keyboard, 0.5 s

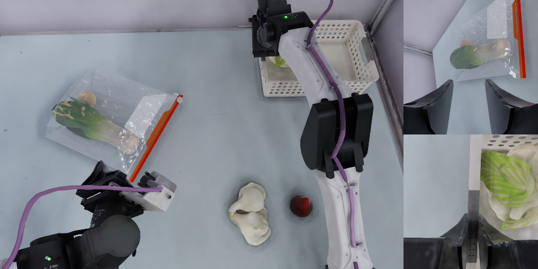R 161 729 621, -1 78 63, 100 -3 6, 11. L -166 606 231, 5 25 97, 62 75 -23, 40. Camera 809, 0 89 45, 100 0 0

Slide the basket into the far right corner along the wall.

R> x11
